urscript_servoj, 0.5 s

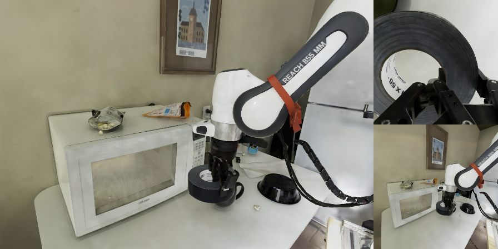R joints -2 -8 13 -151 1 144 -49, 417 79 183, 0 -1 -100, -84 53 -1, 41. Camera 197 552 534, 57 -76 -29, -79 -61 5
servoj([-0.0272, -0.1416, 0.2241, -2.6346, 0.0248, 2.5112, -0.8522])
rq_move(135)

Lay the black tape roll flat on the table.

servoj([0.0165, 0.1935, 0.2455, -2.6127, -0.1626, 2.8113, -0.5932])
rq_move(248)
